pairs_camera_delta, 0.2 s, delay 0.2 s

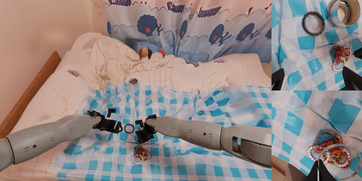R 25 325 851, -33 72 61, 86 -3 51, 2. L -128 239 841, 42 46 78, 87 2 -49, 89. Base. Camera 981, 0 -63 -77

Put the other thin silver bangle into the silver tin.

R: position x=+33 y=-54 z=+55 rotation rx=+7.0 ry=+4.4 rz=+4.1 grip=-2 | L: position x=+0 y=+0 z=+0 rotation rx=+0.0 ry=-0.1 rz=+0.0 grip=+1
